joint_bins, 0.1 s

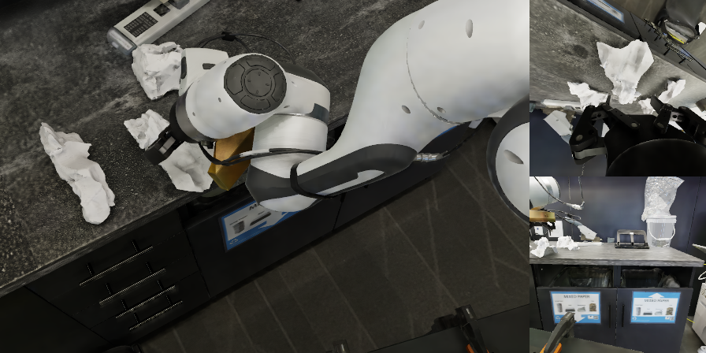R joints -11 32 34 -119 -62 176 33, 605 335 107, 43 34 -84, -64 76 -1, 89. Camera 104 291 865, 45 -11 -89, -23 -97 0

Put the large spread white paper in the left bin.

126 130 131 130 130 127 124 255
